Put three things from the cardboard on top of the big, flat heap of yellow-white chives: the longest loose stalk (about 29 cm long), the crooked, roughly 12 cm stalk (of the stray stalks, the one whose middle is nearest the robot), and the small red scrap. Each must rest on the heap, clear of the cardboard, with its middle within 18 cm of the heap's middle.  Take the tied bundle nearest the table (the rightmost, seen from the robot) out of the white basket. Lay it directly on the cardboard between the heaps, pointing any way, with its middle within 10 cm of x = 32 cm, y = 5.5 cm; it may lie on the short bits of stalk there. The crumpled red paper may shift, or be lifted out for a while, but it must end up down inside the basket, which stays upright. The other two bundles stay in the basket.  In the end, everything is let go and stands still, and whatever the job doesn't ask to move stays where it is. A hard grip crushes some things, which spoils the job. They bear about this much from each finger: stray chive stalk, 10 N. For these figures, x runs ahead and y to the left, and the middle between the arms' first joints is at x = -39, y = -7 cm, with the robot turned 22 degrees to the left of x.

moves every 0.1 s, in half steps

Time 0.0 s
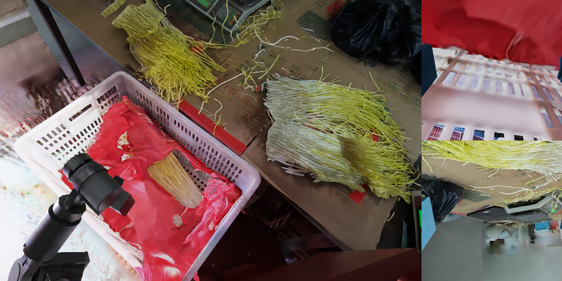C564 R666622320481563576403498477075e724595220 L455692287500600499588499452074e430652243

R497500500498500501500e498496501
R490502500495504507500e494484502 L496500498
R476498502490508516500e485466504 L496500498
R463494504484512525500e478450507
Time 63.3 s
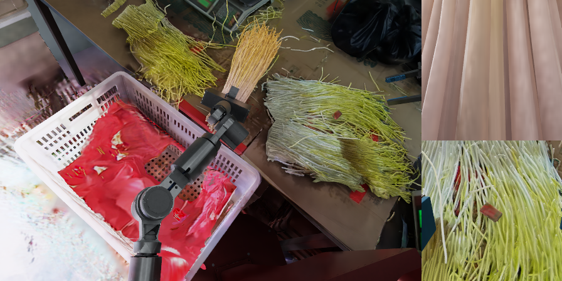C564 R654638366436574518520493598074e699572288 L544685381530569566591500458054e489628275

L500500500502502499521
L500500500500502500521
L500498500500500500510
hold
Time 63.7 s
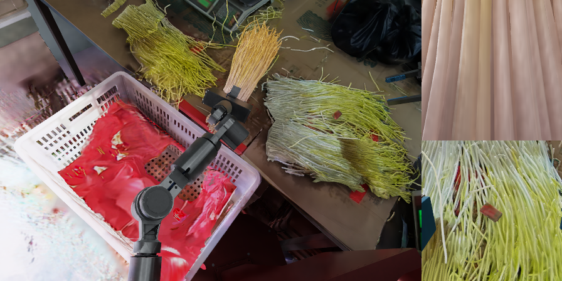C564 R654638366436574518520493598074e699572288 L546684381532568566590500456075e489628275

hold
hold
L498476497
L496452495
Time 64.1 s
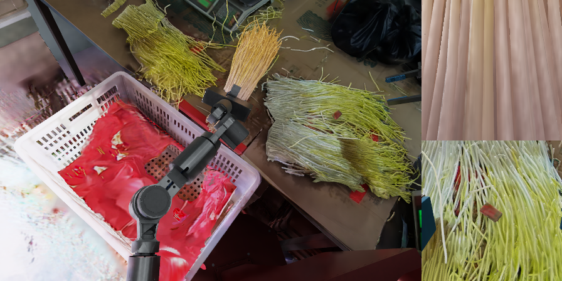C564 R654638366436574518520493598074e699572288 L545681381532568566590500456075e487625275

L492426486
L487412474
L481402467
L478400459
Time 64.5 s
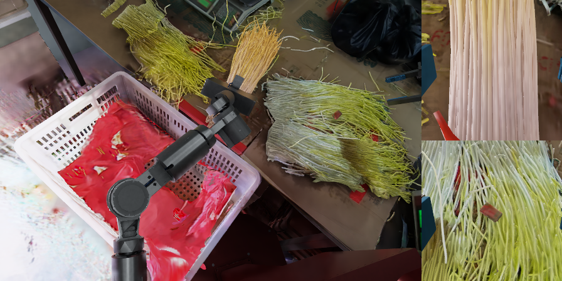C564 R654638366436574518520493598074e699572288 L543662374532568566590500456075e478613274

L474398454
L473400450
L484444474
L496486495
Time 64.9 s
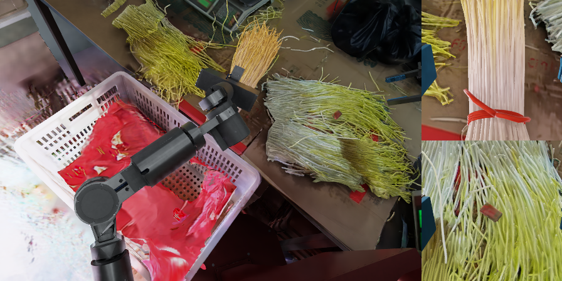C564 R654638366436574518520493598074e699572288 L538646367532567566590500457075e470603270

hold
hold
hold
hold
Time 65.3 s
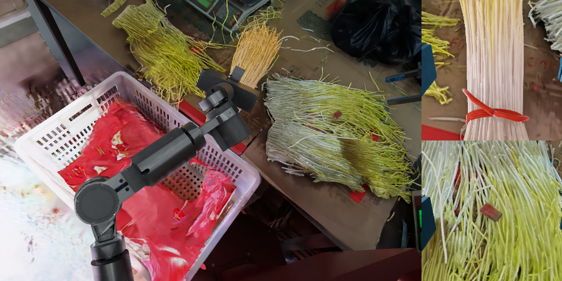C564 R654638366436574518520493598074e699572288 L539647367532568566590500456075e470603270

hold
hold
hold
hold
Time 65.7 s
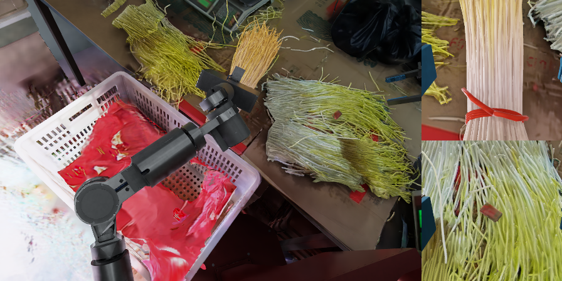C564 R654638366436574518520493598074e699572288 L539647367532568566590500456075e470603270

hold
hold
hold
hold
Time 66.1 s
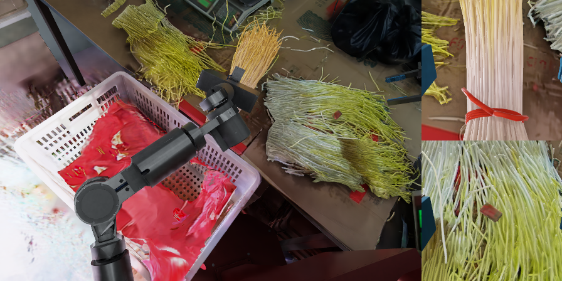C564 R654638366436574518520493598074e699572288 L539647367532568566590500456075e470603270

done
